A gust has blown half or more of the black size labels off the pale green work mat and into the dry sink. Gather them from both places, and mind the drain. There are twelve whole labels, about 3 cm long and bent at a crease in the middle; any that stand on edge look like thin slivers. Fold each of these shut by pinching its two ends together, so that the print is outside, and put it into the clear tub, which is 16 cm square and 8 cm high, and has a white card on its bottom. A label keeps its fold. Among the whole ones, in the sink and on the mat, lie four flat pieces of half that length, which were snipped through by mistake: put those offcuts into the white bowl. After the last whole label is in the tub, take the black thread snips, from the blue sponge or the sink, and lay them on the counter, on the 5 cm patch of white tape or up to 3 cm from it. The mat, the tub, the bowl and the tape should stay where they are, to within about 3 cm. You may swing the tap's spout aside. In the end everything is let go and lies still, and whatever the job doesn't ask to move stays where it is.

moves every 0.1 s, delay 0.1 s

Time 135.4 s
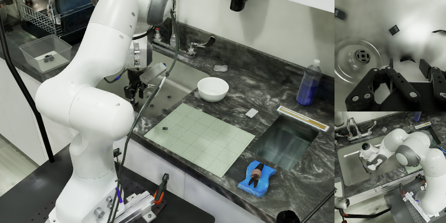C539 R465742564497600498443497418057e473594483

R499499497
R499499497
R499500497
R500500498
hold
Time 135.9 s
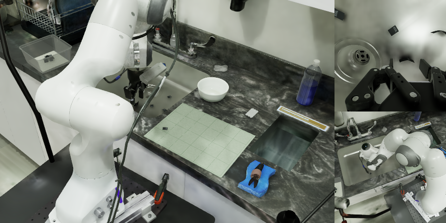C539 R465742563497600498443496418057e473593483

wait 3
R499503500500502500500
R499505499500503500500
R499508499
R498509499
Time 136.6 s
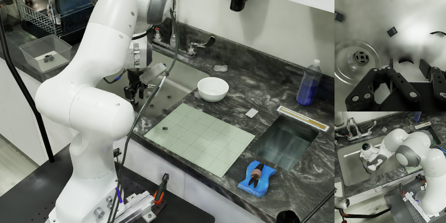C539 R465742562498600497442496418057e472593483

R498509499
R498509500
R498509501
R498508502
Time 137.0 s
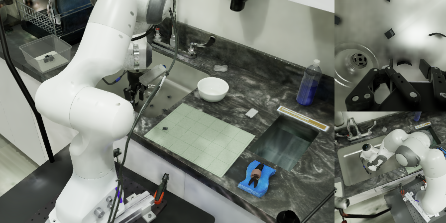C539 R465743561498600497442496419057e472593483

R498507503
R498506504
R498506504
R498506503
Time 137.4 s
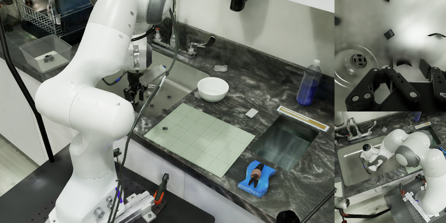C539 R465743561498600497441496419057e472594483

R498506503
R499505502
R500502503
R501500503
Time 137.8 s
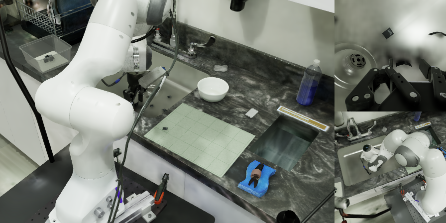C539 R464745561497600497441496419057e472594484

R502499504
R502499503
R501500502
hold
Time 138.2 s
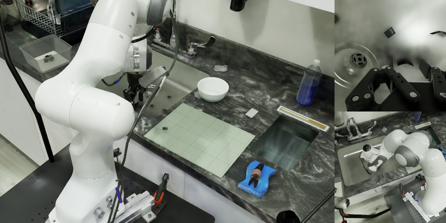C539 R464745562497600498441497419057e472595484

hold
hold
hold
hold
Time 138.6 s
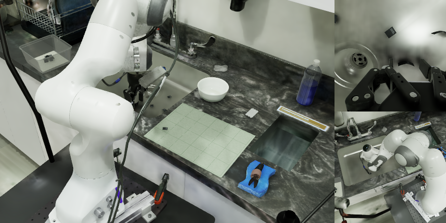C539 R464745562497600498441497419057e472595484

R500499499499500500460
R500499499499500500460
R500499499499500500460
R500499499499500500460
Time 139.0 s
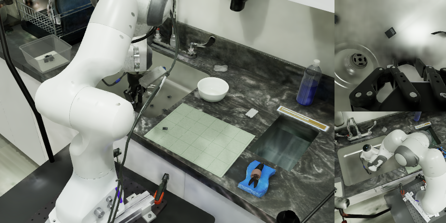C539 R465745562497600498441497419038e472595484

R499499499500500500468
R499500499500500500479
R499500499500500500489
hold
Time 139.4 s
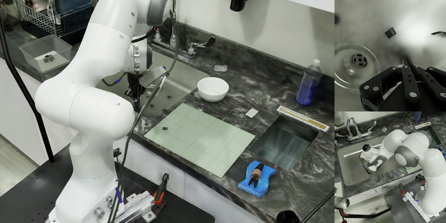C539 R465745562497600497441496419004e472595484

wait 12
R500492500
R500484500
R495467502500501500496
R490450504499503501496
R472436509499508502496
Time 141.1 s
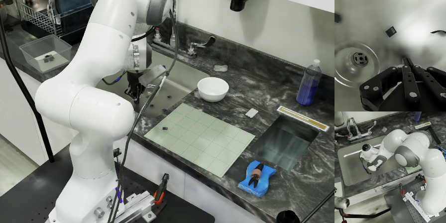C539 R464743563498600497441497419004e472593483

R457428512498513504496
R444426514497518505496
R437428516496521506496
R435430519495523506496
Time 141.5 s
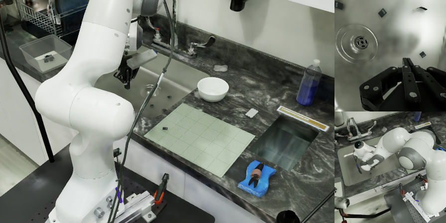C539 R450722568494600496430493429004e466584479

R435432522495525507496
R436433524494526507496
R436434525493527508496
R436435525493527508496
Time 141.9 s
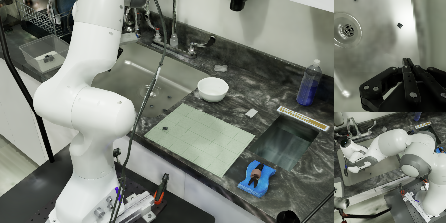C539 R431703574489599493415487450004e459580476

R435435526492527508496
R430442525492526508496
R425448524492526508496
R417465522492524507496
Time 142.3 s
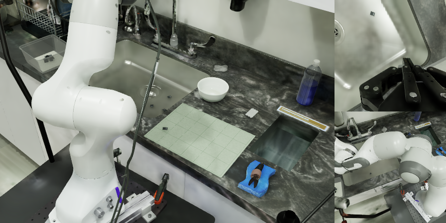C539 R412685580482598491405480475004e452580477

R410482520491522507496
R409503518492517507496
R410518518493514507496
R426534517495509506496
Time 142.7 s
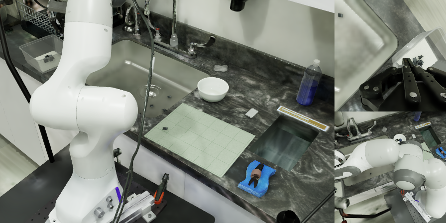C539 R389680583478597490403477493004e445584481

R442543517496505505496
R461545517498503504496
R474543518500502503496
R484533518501502503496
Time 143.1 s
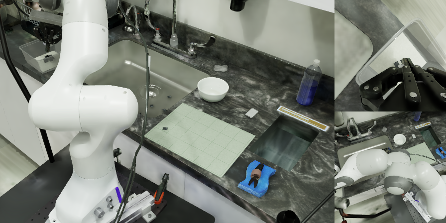C539 R370694583475596486403474499004e437595488

R489523517502501502496
R494511515
R496504514
R498500512
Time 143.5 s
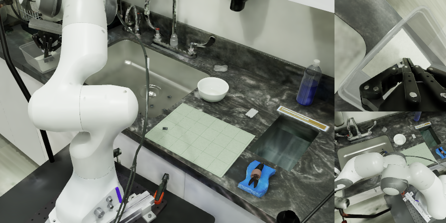C539 R368700585474595486404473500004e435600490

R499499511
R499500510
R499501509
R499501508
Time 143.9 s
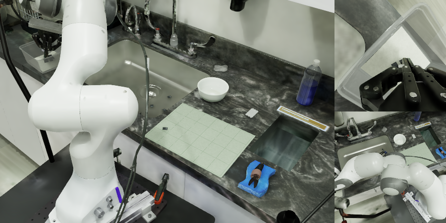C539 R368700586474596487404473500004e435601491

R499502506
R499501503
hold
hold
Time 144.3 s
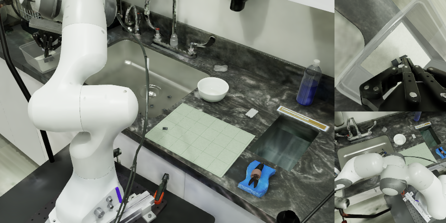C539 R367700587473596488404473500004e435602491

hold
hold
hold
R501499499500500500514
R501499499500500500514
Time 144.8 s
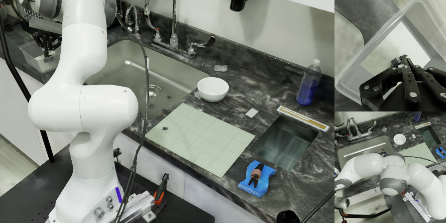C539 R367700588473596488404473500005e435602491

R503493499500500500512
R505488499
R510475499
R516463498
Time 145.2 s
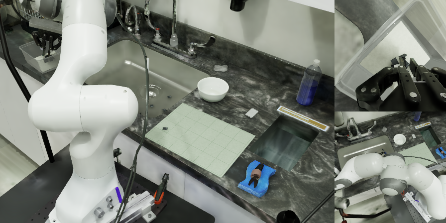C539 R367699588473596489404473500019e435601491

R529450497
R541441495
R561447493499495500538
R577456491499492500538
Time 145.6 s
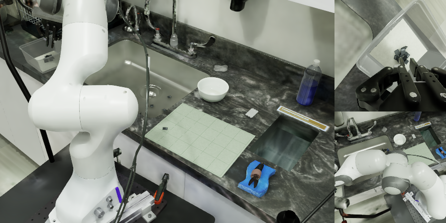C539 R377685592475596491403474500022e439595488

R585482482500487500534
R588504472501483499525
R580528457502480498515
R570542446504478498505
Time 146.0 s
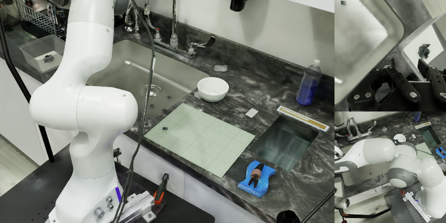C539 R400681592478597491403477488054e447589485

R564549439505476497500
R562551434506475495500
R563549433507474494500
R564547433507474494500
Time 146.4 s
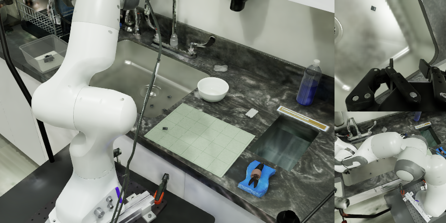C539 R423700579483598492409481463056e456582479

R565546434506474494500
R565546436506475494500
R565546438505476494500
R565546440505476494500
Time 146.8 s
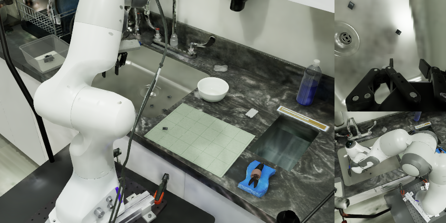C539 R443716564491599494420489442056e463579475

R563545442504478495500
R561544445504480496500
R549542453503485497500
R538542462502490499500
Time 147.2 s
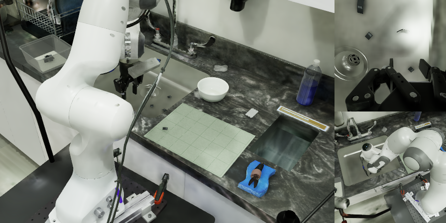C539 R461729551497600496431495428056e468580474

R520536474501494500500
R508530484501496501500
R500518492501497501500
R496509496
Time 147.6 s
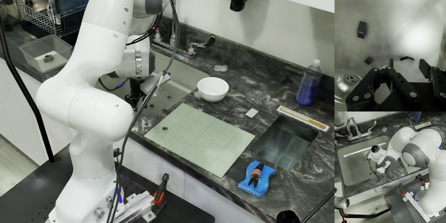C539 R469740543498600497434496425056e473583475

R496502499
R497499500
R497499500
R497499499
R497499499
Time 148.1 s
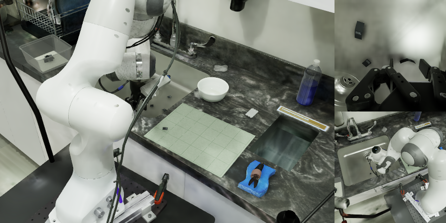C539 R469742543498600497435496424056e473585476

R497499499
R498499498
R498499498
R499499498
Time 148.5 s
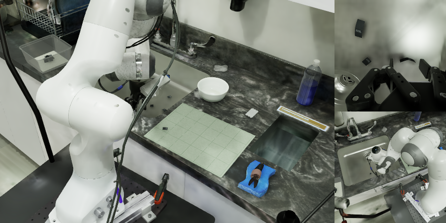C539 R468742543498600497436497423056e473585476

R499499498
R499499498
hold
hold
hold
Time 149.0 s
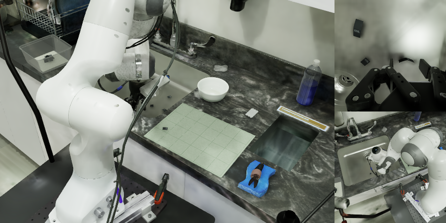C539 R468742542498600497436496423056e473584476

R501498500
R501498500
R501498500
R501498500
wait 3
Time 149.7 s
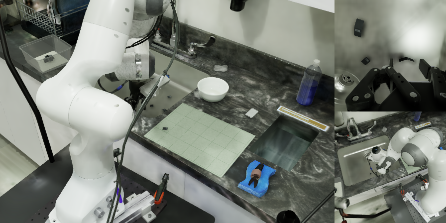C539 R468741543498600498436497423056e473584476

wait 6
R500503499
R500506499499501500500
R500508499
R500510499
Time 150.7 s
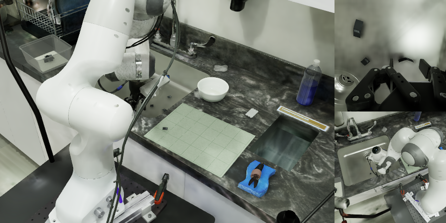C539 R468741542498600497436496423056e473584476

R500511498
R500512498
R500511499
R501510500
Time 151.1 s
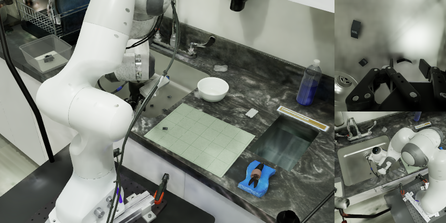C539 R468742541497600497436496423056e473584476

R501509501
R502509502
R501508503
R500507504
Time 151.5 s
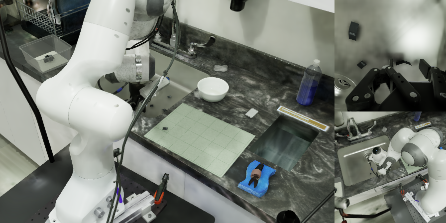C539 R468743540497600496436495423056e473585476

R499504505
R499502505
R500500505
R501499503
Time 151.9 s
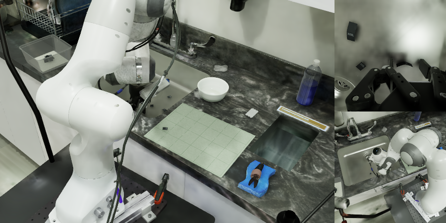C539 R468745541497600497435496424056e473586477

hold
hold
hold
hold
